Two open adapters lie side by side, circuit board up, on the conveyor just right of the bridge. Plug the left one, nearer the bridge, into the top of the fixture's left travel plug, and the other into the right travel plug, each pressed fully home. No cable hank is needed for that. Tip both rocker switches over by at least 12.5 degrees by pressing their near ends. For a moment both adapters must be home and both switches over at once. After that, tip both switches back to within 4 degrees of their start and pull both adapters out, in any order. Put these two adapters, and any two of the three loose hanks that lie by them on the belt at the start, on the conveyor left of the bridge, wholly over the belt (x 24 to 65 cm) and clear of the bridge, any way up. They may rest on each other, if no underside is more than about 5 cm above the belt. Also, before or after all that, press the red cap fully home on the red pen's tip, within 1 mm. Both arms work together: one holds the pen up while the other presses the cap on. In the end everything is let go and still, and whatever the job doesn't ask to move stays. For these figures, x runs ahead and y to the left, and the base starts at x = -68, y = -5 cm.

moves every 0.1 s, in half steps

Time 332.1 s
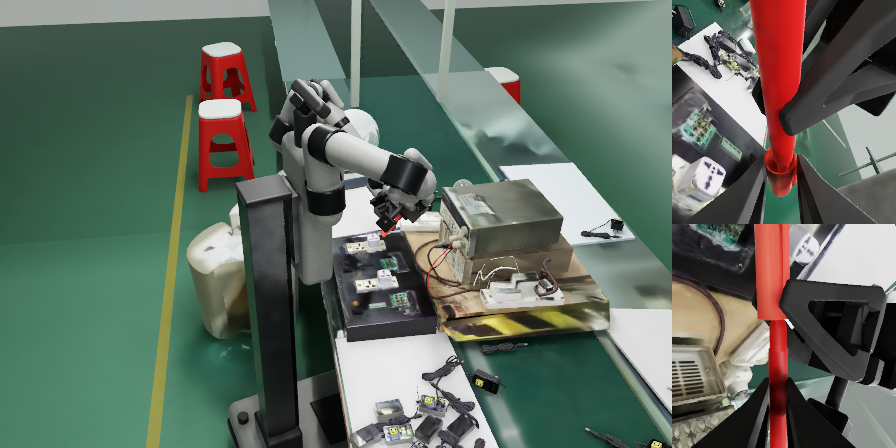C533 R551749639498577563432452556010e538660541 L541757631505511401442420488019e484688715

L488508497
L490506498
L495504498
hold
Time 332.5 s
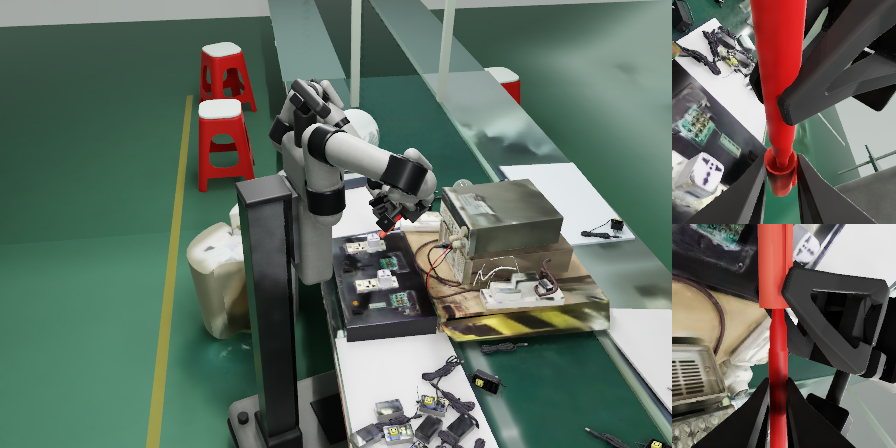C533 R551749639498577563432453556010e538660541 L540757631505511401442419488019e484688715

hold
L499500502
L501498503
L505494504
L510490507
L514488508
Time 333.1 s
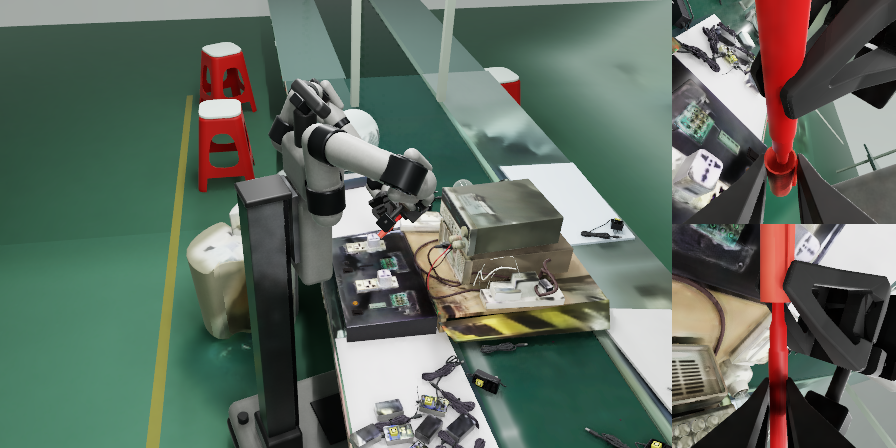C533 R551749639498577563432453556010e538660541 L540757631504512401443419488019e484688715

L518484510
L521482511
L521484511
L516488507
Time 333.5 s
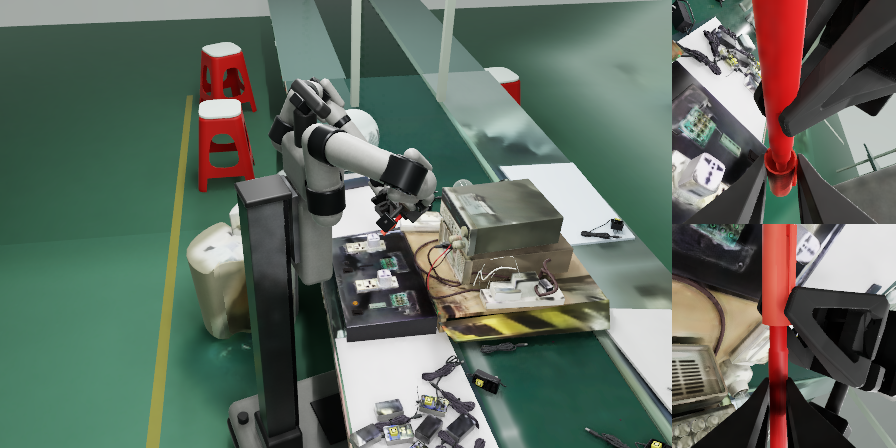C533 R551749639498577563432453556010e538660541 L542756632504512401443419488019e484687715

L511490505
L507492503
L507492503
L507492503
L507494505
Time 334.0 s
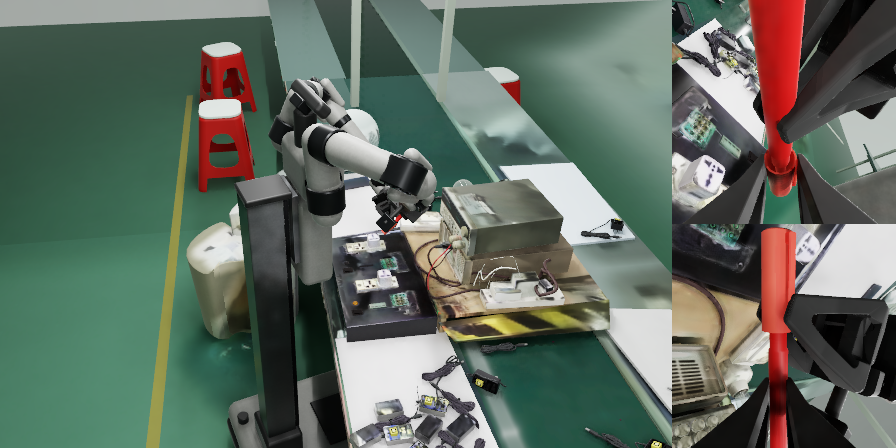C533 R551749639498577563432453556010e538660541 L542755632504512401443419488019e484687715

L505496504
L504496502
L504498502
hold
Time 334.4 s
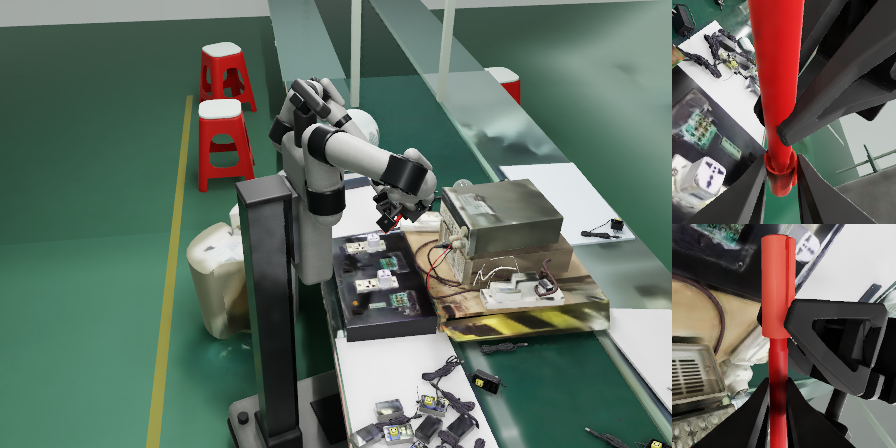C533 R552749639498577563432453556010e538660541 L543755633504511401443419488019e484687715

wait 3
R497502497 L505496502499500497490
R493504495 L512492503500500496490
R491506496 L515490505501500494490
R487508494 L517490505502500495490
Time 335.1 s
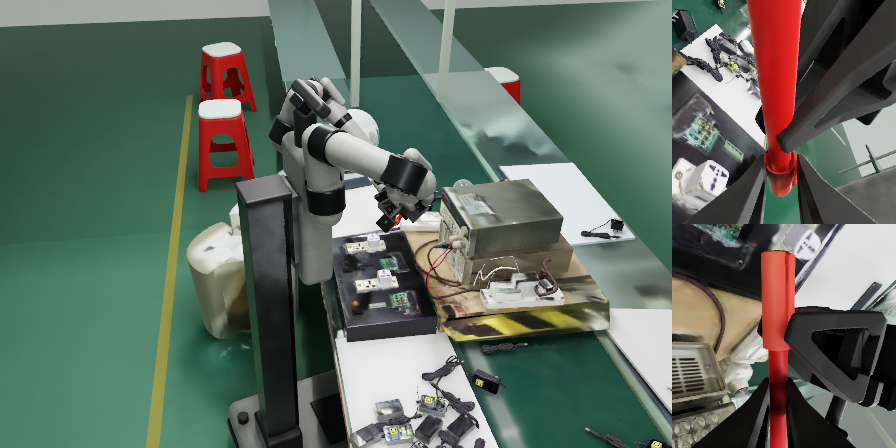C533 R552749639499577564432453556010e537660541 L545754633504511401441420488019e484687715

R484512493 L520490504501500492490
R478514490 L523488502502500490490
R476516490 L519488502502500490490
R473518488498498505492 L523486502500498489490
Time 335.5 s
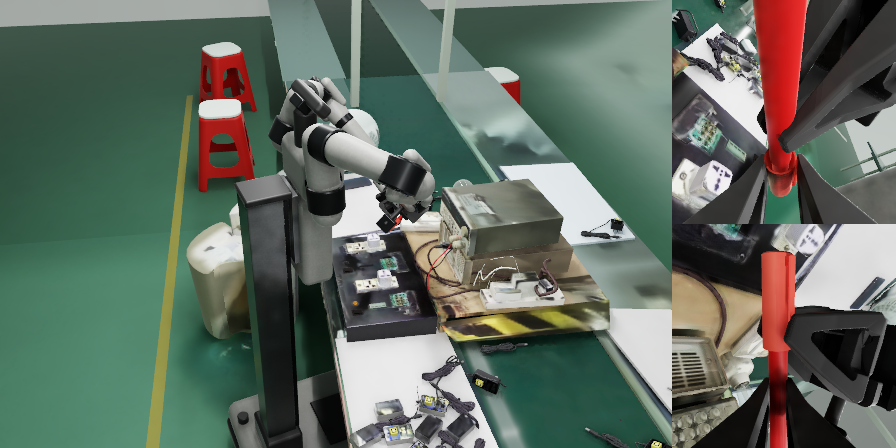C533 R552749639502576565431454556010e537660540 L545754634504512401440421488019e485686715

R469520486498498505492 L529482504501496487490
R467522486495498507492e498496504 L529482504501496487490
R463526484494496508492e499496506 L533480504500496485490
R462528483493496510492 L537476505501496483490
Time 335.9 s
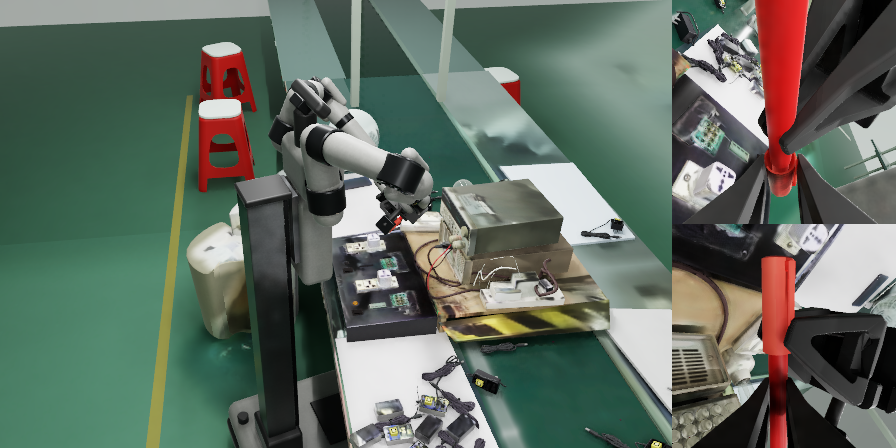C533 R552749639504575566431455556010e536659540 L546754633503513401438422488019e485687715

R462526483495496511492 L536476507500496485490
R462526483493494510492 L536476507499496487490
R459526484493494512492 L534476506499494487490
R459526484493494512492 L534476506499494487490
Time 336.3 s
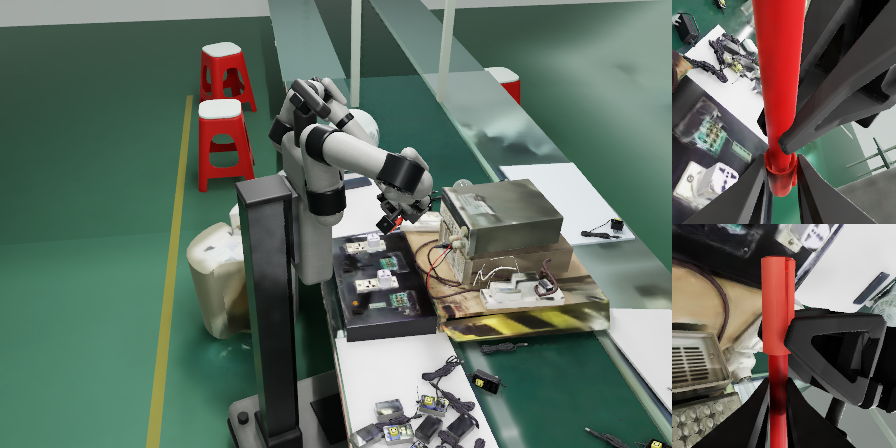C533 R553749639505575566431455556010e536659540 L546754633503513401437423488019e486687715

R459526484493494512492 L533476506499494488490
R459526484493494512492 L533476506499496488490
R459526484493494512492 L533476506499496488490
R459526484493494512492 L534476506500494489490
R459528484493494512492 L534476506500494489490
R459526484493494512492 L533476506499494488490
R459526484494494513492 L533476506499494488490
R459528484494494513492 L533476506499494488490
R459526484494494513492 L533476506499494488490
R455530483493496512492 L537474505499494487490
R452532481493496512492 L542472508500494485490
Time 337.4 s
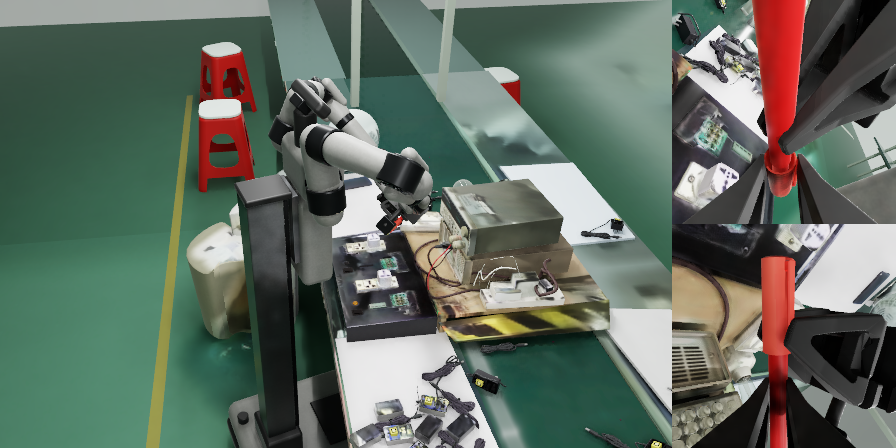C533 R553749639506575566431455556010e536659540 L546754633503514401437423488019e486687715

R446534479494494515492 L547470507499494482490
R442536477492494514492 L551466509500494480490
R442536477491494516492 L549466508499494482490
R440536478490494518492 L546466509499492482490
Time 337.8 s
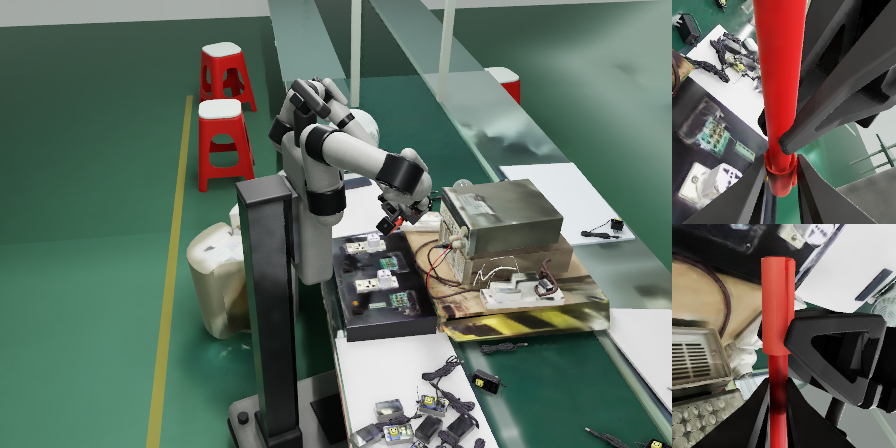C533 R553749638507574567430456557010e535659540 L547754633502514401436424488019e486687715

R442536479490492518492 L546466509498492484490
R442536479491492516492 L546464509498492484490
R442536479491492516492 L546464509498492484490
R442536479490494518492 L546464509498492484490
R442536479490494518492 L545464507498492484490
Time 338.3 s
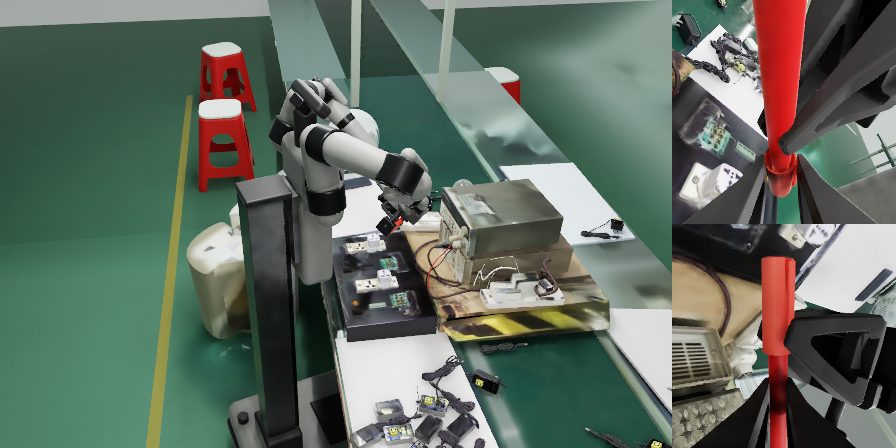C533 R553749638508574567430456556010e536659540 L547754633502514401436425487019e486687715

R442536479492492518492 L547464507498492484490
R442536479492492518492 L545464507498492484490
R442536479490494518492 L546464509498492484490
R442536479490494518492 L546464509498492484490
R442536479490492518492 L544464509498492484490
R448528484492492518492 L534470506496494489490
R457522488490494518492 L524474504495494496490
R466516492490494518492 L514480504496494500490
R475510498492494514492 L504486502496494505490
R480506500495494511492 L497492501495496507490
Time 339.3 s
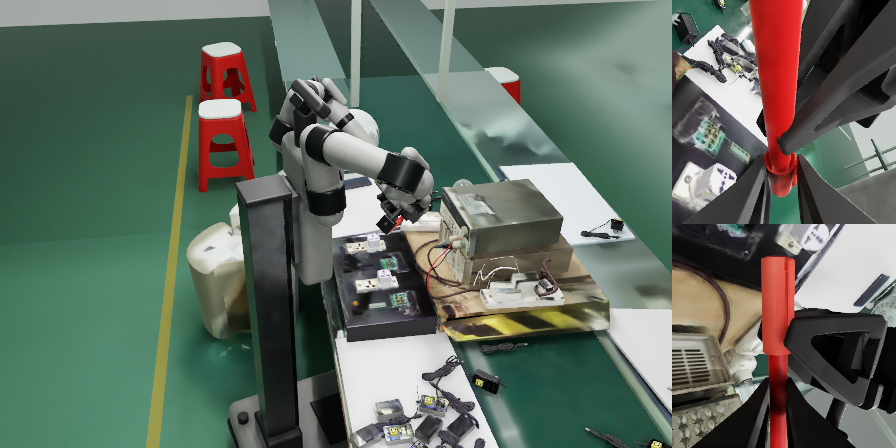C533 R553749639503576565431455557010e536659541 L546754633503513401439422488019e486687715

R487502501496494509492 L494496499498498505490
R493500501497496507492 L492498499498498505490
R495500502498496505492 L493500501
R497496503 L490502498498500504490
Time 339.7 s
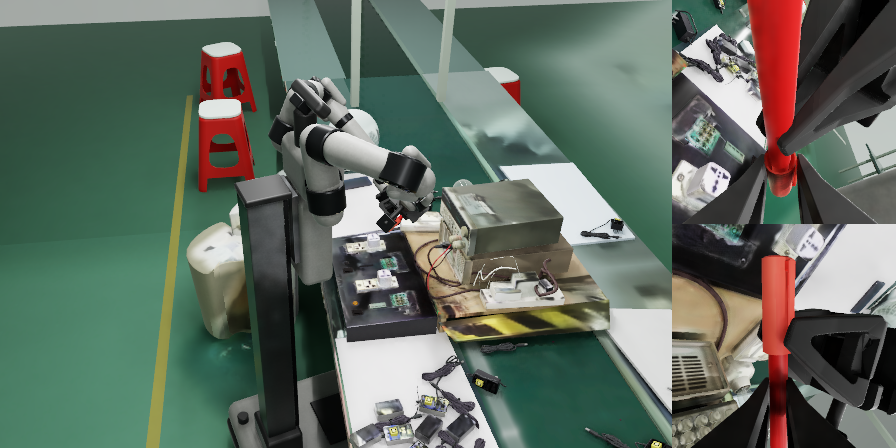C533 R552749639500577563432454556010e537659542 L545753633504511401441420488019e485686715

R502494505 L486504498499500506490
R504492506 L482506496499500508490
R509490508 L480510496498502510490
R510490507 L480512496499502508490
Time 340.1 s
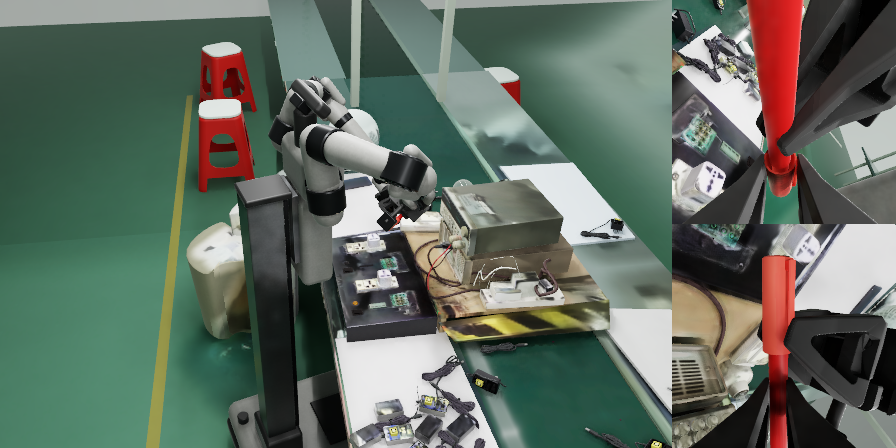C533 R552749639497578562432453556010e538659542 L545753633505510401444418489019e485686715

R510492507 L482510496
R509492504 L484510497
R509492504 L485510495
R509492504 L483510495
R509492504 L485510495
R509492504 L485510495
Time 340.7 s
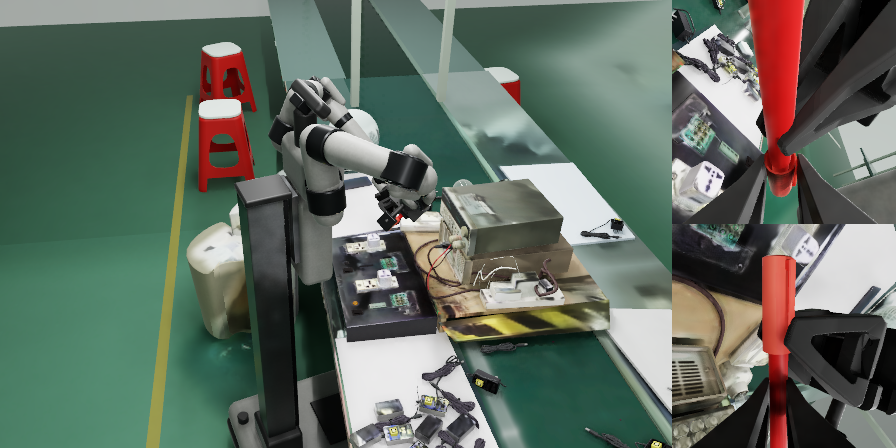C533 R552749639497578562432452556010e538659542 L545753633505510401444418489019e485686715

R509492504 L485510495
R509492504 L486510496
R509492504 L486510496
R508492506 L485510495
R508492506 L486510496
R509494504 L486510496
R502498501 L495506498503502499490
R496504498 L503502499502502495490
R496504498 L501504498502502495516
R495506496 L498504499503502497516
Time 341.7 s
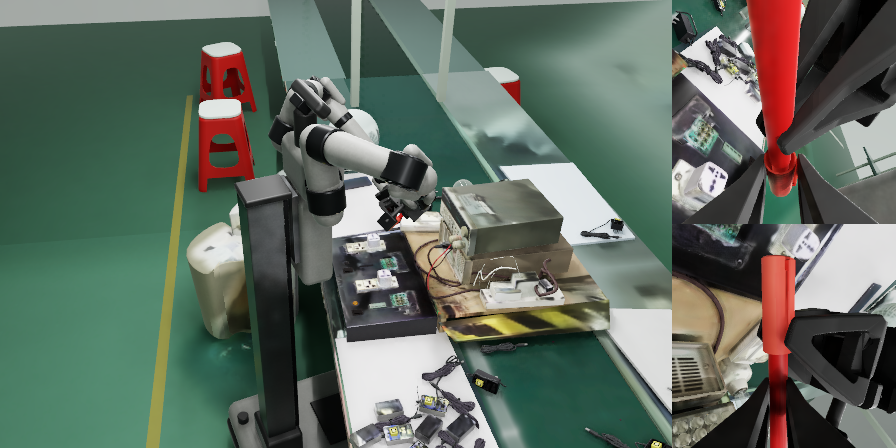C533 R552748640498577563432453556010e538659542 L545753634505511401443419489025e484686715

R495504496 L496504498503502499514
R490506493 L497502497
R490506493 L497502497
R489508495 L497502497
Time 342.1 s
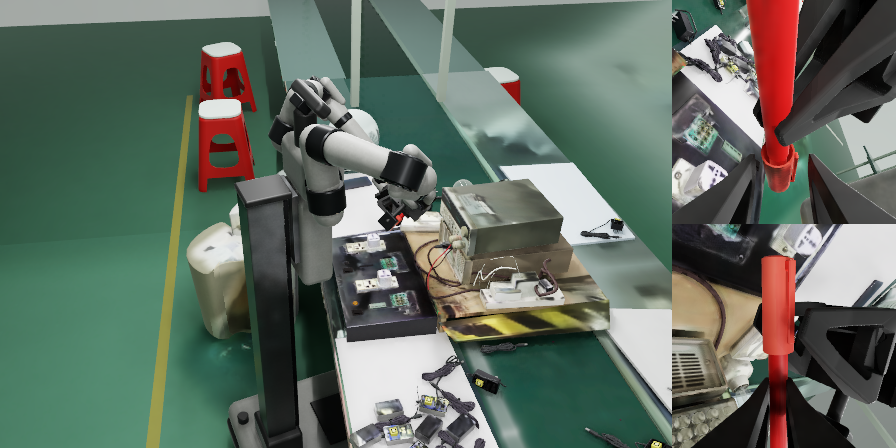C533 R553748640499577564432453556010e538659542 L545753634504511401442419489033e484686715

R488506497 L499502497
R491506496 L485508524
R495504498 L473512552
L467516571
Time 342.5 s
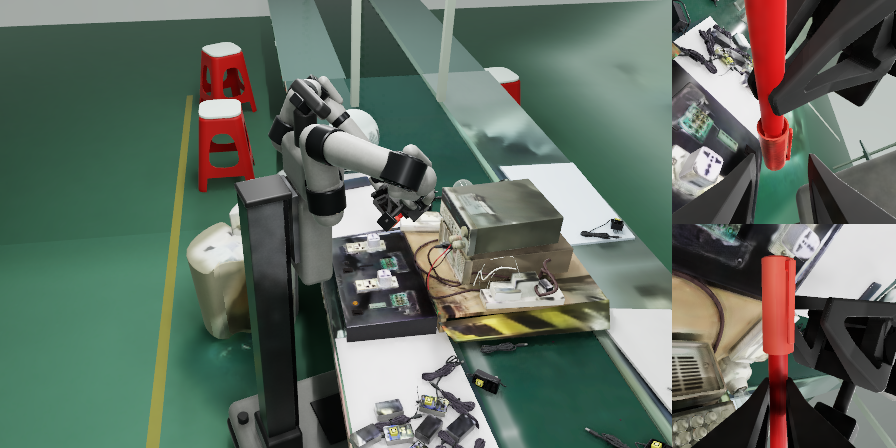C533 R552748639498577563432453556010e538659542 L541754638502511401443419490033e482685715

L474508580
L473496576
L474492574
R496510470494508504492 L480486576
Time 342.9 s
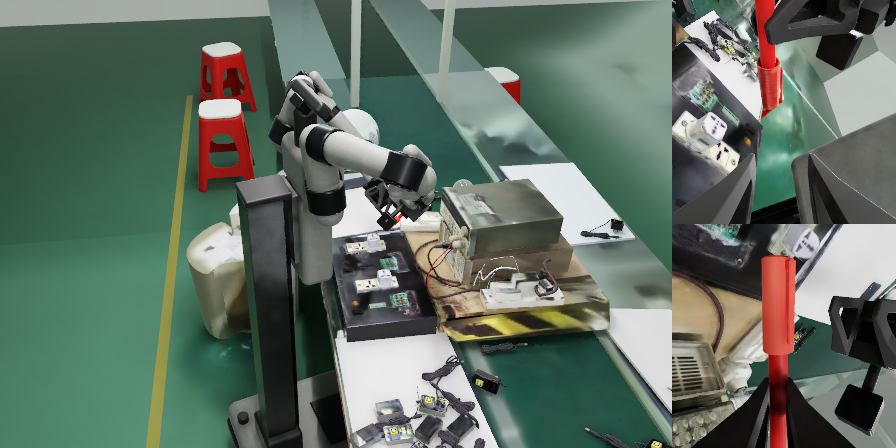C533 R552748639498577563432453556010e538659542 L535755650502510401443418490033e476682716

R493518440488514508492 L478480575e455480502
R494522423484518511492 L478476575e454480501
R504508456491512505492 L488484552
R500508456491510505492 L491496520
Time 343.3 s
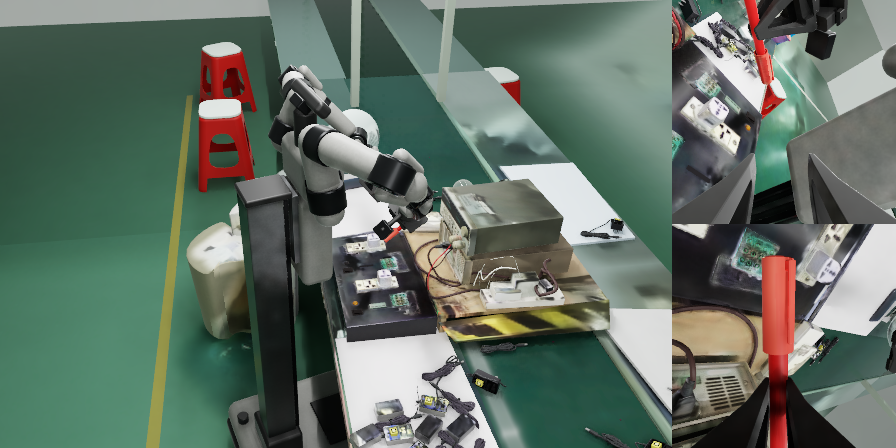C533 R551752628499582557439454565010e530658536 L532751663504512401442420488033e468678716

R495514441488514508492 L498500505
R494520423486518511492
R499510454493512506492
R502510455491512505492
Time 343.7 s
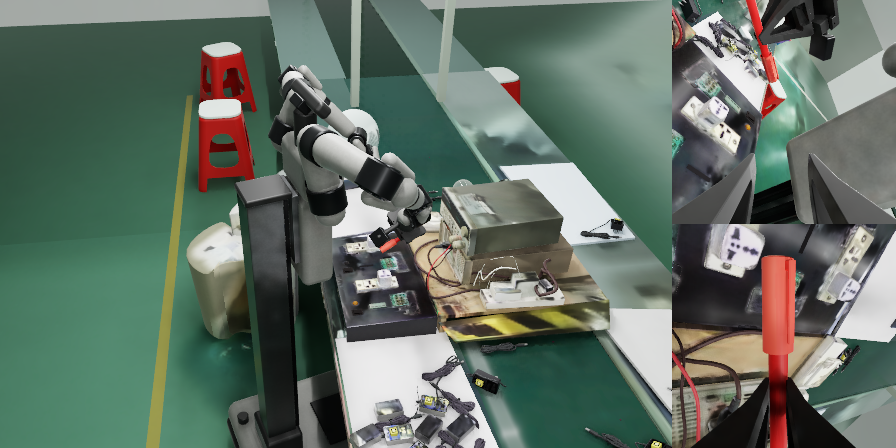C533 R549755617499586551447456573010e524658532 L531751663504512401442420488033e468678716

R501514439486514507492
R496520424484518511492
R504512451491512505492
R503514453491512505492e472512479
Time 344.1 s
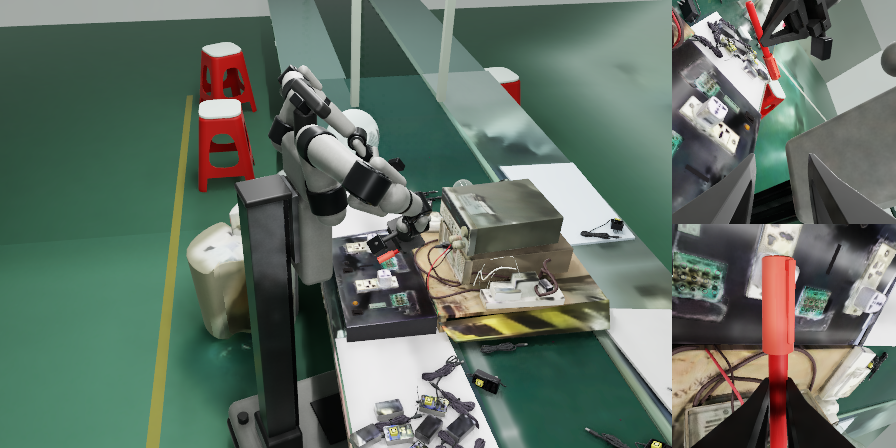C533 R548758606498590544456460580010e517659529 L531751663504511401442419489033e468678716

R498520440488514508492e468514477
R493528422484520511492
R493518451490512509492
R497520453489512506492
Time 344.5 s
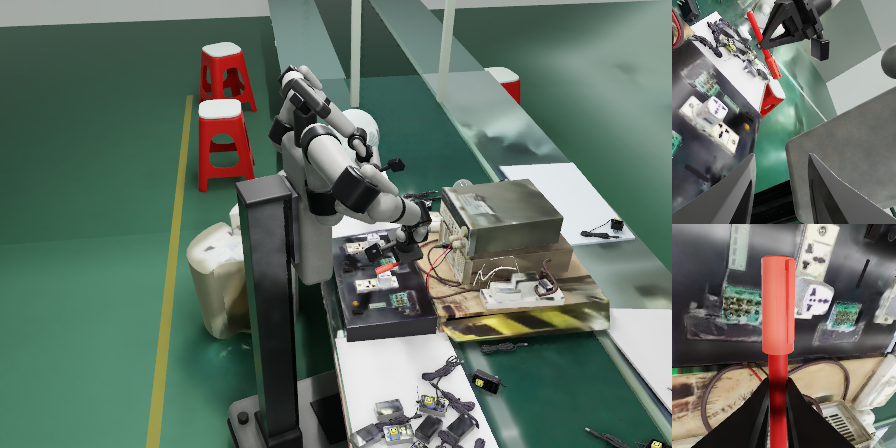C533 R546762595497593537465464587010e512660526 L531751663503511401442419489033e468678716

R495528443486514507492
R489536430484518511492
R486540433484518512492
R484544436484518512492
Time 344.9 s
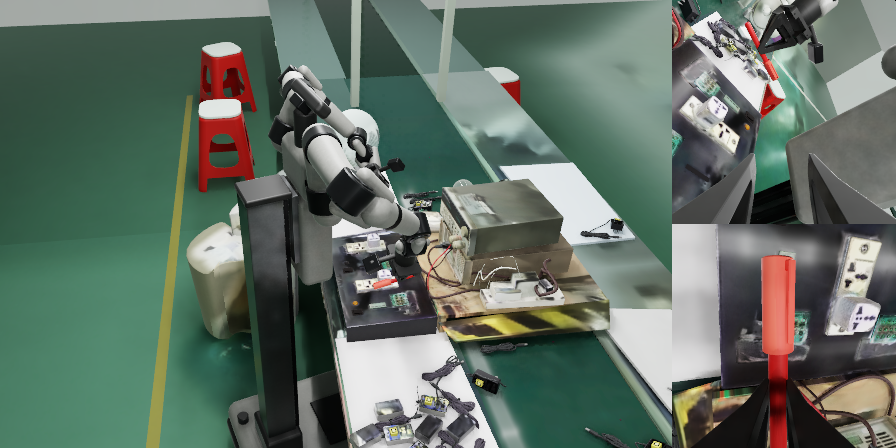C533 R544769583495596528476472593010e510661525 L531751663504511401442419489033e468678716

R482546437484518511492
R483548440484520511492
R484550443484520511492
R482554446484518511492
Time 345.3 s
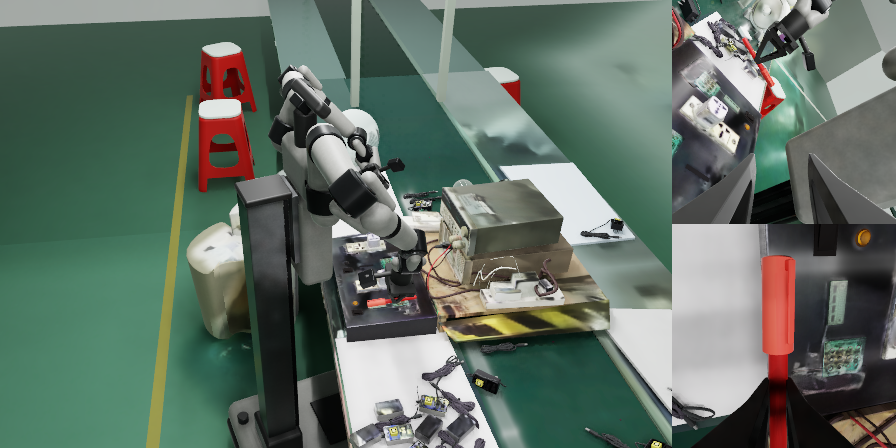C533 R541778572491598519489480598010e511662525 L531751663504511401442419489033e468678716

R486534468490510507492
R487534470490510507492
R487546459488514508492
R478560446484516512492
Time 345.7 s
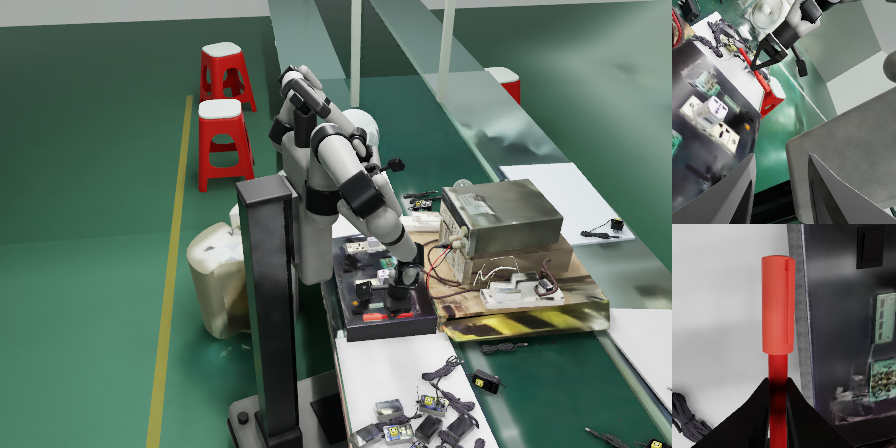C533 R538787564487598512499487599010e516664526 L531751663504511401442419489033e468678716

R481538468490510509492e524518495
R487536470490510509492e522522494
R482548457487514510491
R461562444483518514491
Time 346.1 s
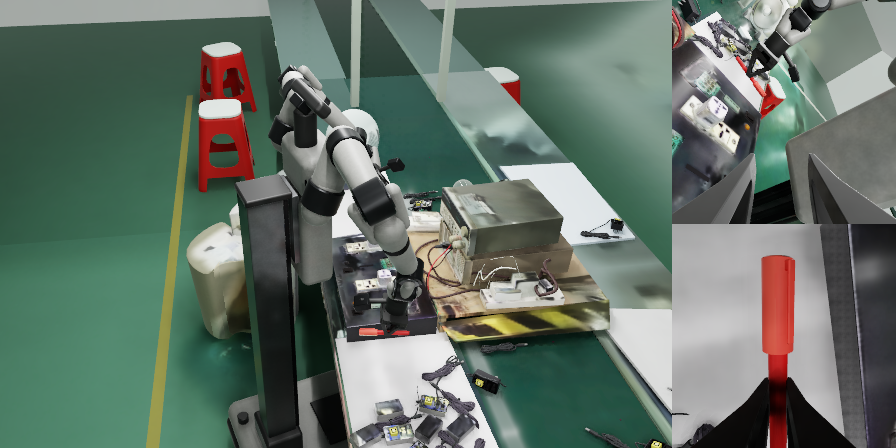C533 R535795557482598506507495600010e523668526 L531751663504511401442419489033e468678716

R477560464488512508491
R491562485496504505491
R494564493
R497562501
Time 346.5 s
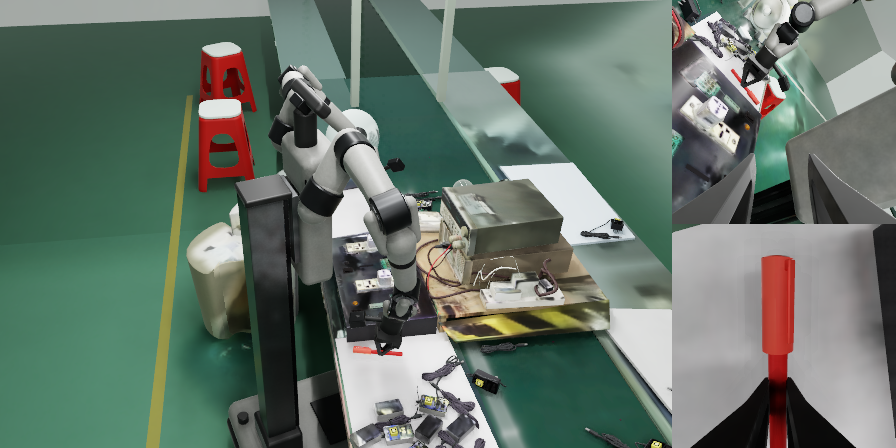C533 R532806552479598502510500599010e530675527 L531751663504511401442419489033e468678716

R506538507
R506520507
R505510502
R510510502
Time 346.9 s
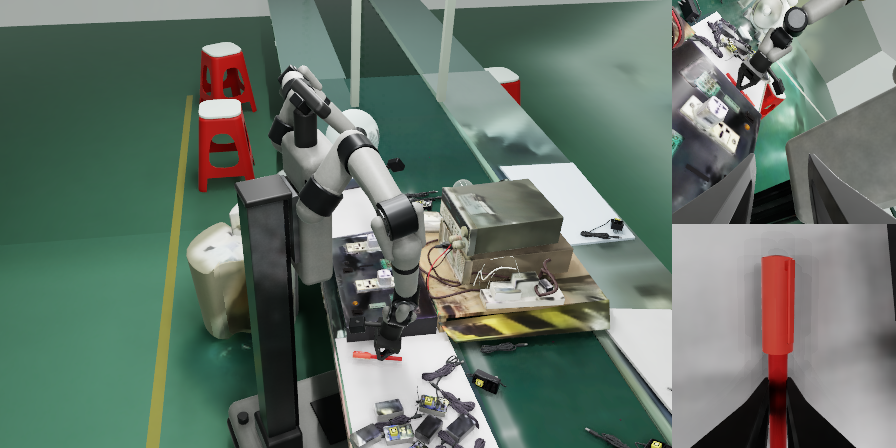C533 R532811553479598502510500600010e534679529 L531751663504511401442419489033e468678716

R507506503501502498521
R510504502501502498521
R510502502501502498518
R508502501
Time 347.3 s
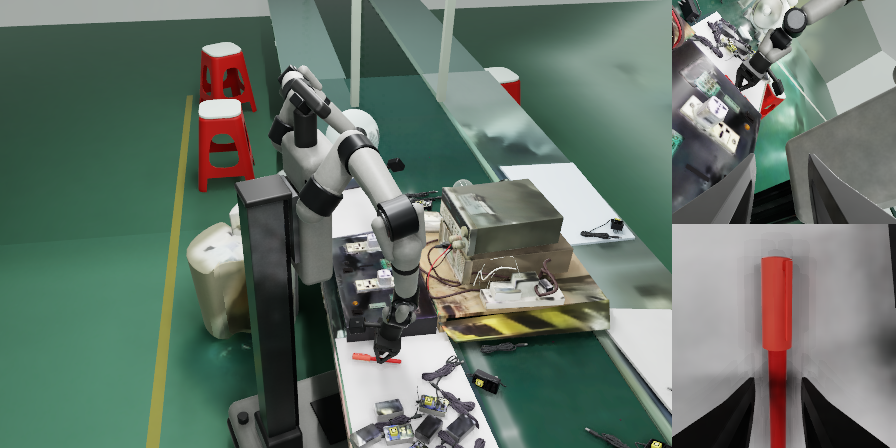C533 R532811553479598502510500600029e535680529 L531751663504511401442419489033e468678716

R508502501
R508502501
R505502502
R510472502
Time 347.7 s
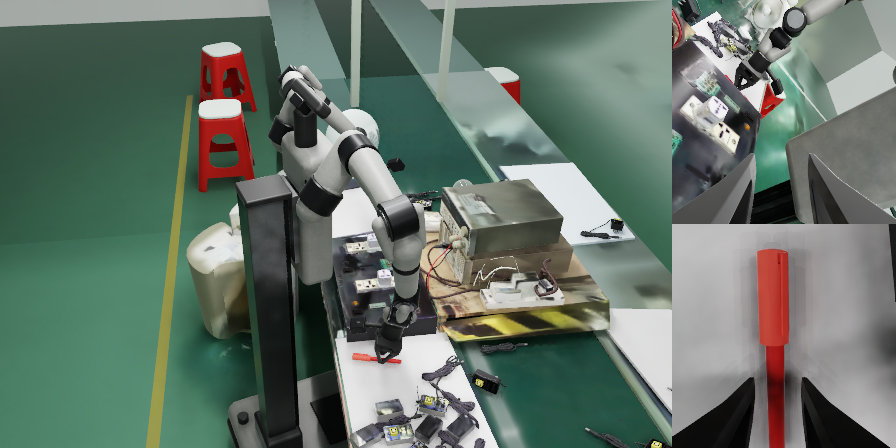C533 R532811553479598503510499599029e534679529 L531751663504511401442419489033e468678716

R513448499
R515438496
R508464492
R500472496
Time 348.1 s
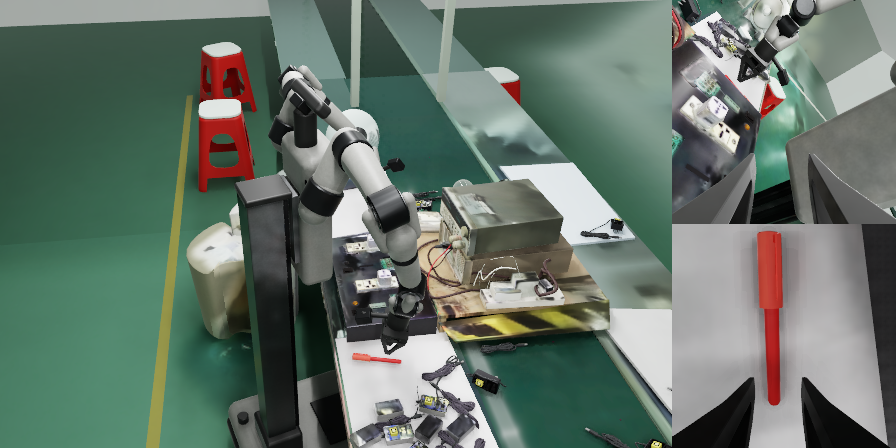C533 R536803553481598503511499599029e529673527 L531751663504511401442419489033e468678716

R497470497
R501468498
R502474496
R499480497
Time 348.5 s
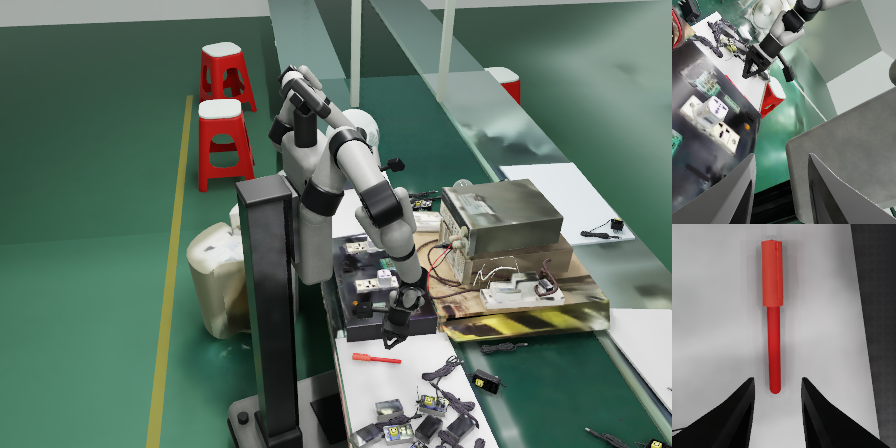C533 R536798553480598503511499599029e525670526 L531751663504511401442419489033e468678716

R499482497
R498482499
R500482500
R501482498
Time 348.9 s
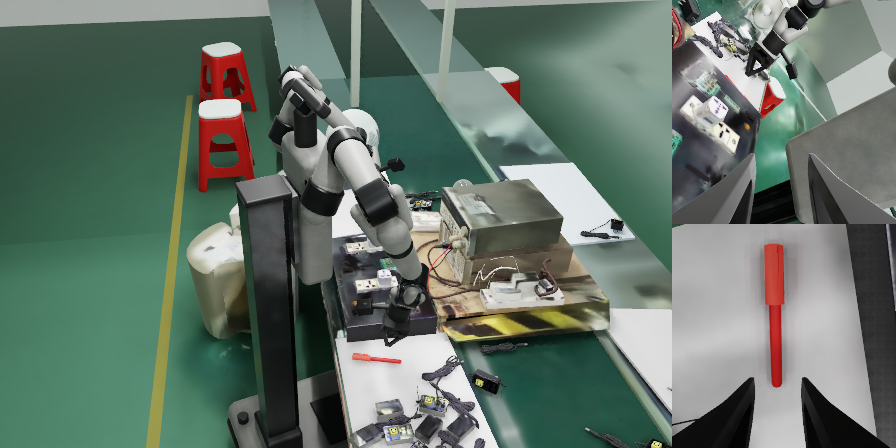C533 R536795553480598503511499599029e523668526 L531751663504511401442419489033e468678716

R500486500
R500492500
hold
hold
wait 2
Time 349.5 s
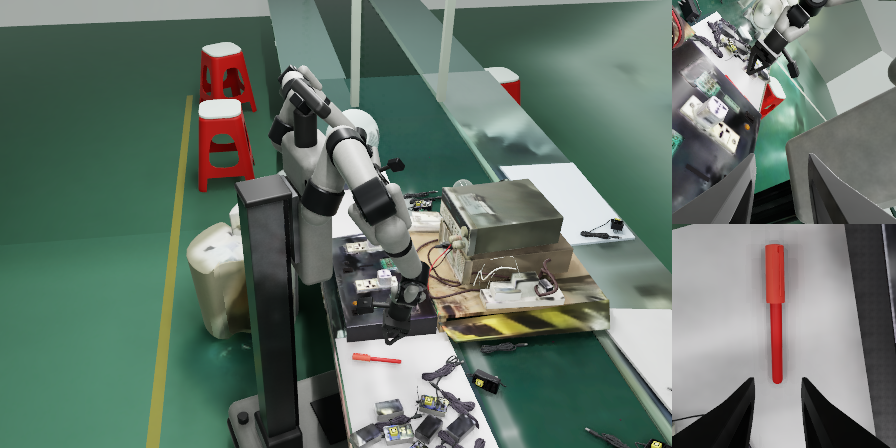C533 R537794553480598503511499599029e522667526 L531751663504511401442419489033e468678716

hold
hold
hold
hold
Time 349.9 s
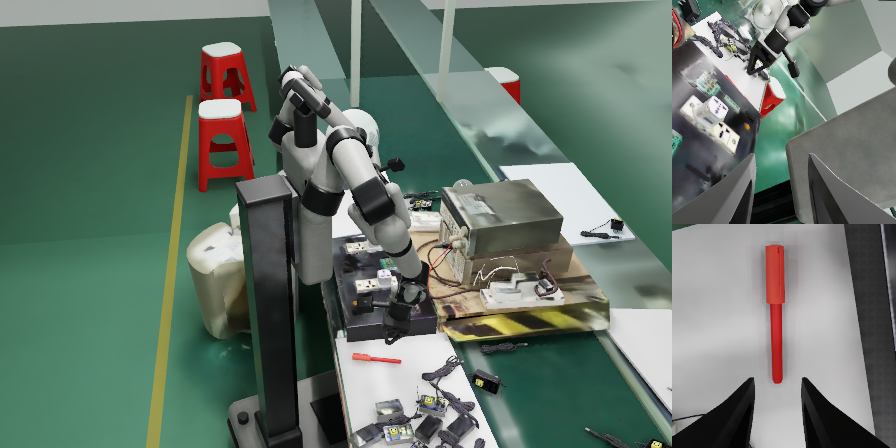C533 R537793553480598503511499599029e522667525 L531751663504511401442419489033e468678716

hold
hold
hold
hold
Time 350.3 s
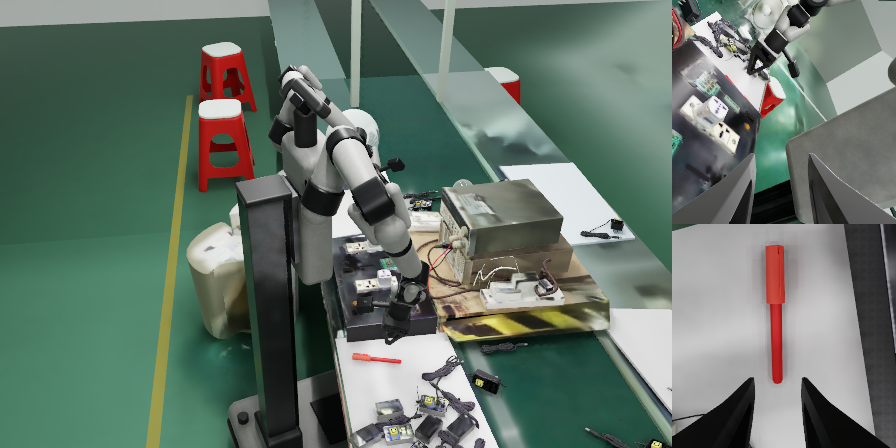C533 R536793553480598503511499599029e521667525 L531751663504511401442419489033e468678716

hold
hold
hold
hold
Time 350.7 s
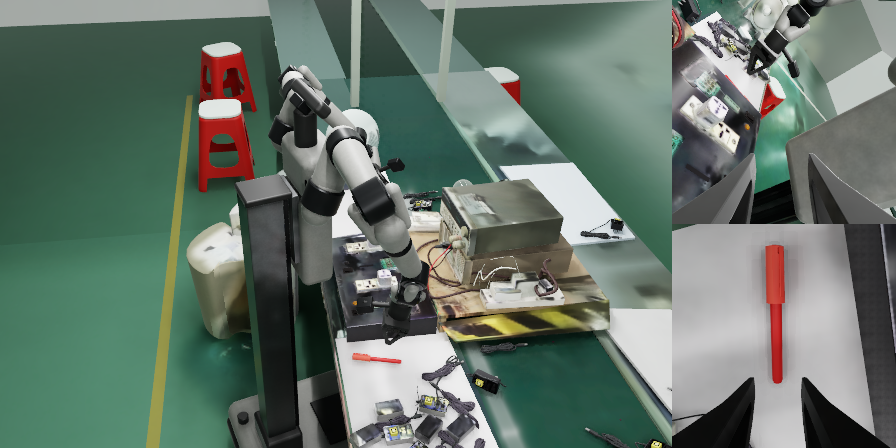C533 R537793553480598503511499599029e521667525 L531751663504511401442419489033e468678716

done
